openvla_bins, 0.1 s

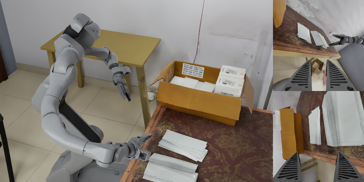R 54 293 1627, 44 9 89, -32 95 6, 119. L -63 45 1963, 34 79 -50, -56 -26 -79, 49. Base. Camera 1301, 0 -83 -56

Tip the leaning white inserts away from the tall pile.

128 128 128 128 128 128 253 128 128 128 128 128 128 106 131 126 128
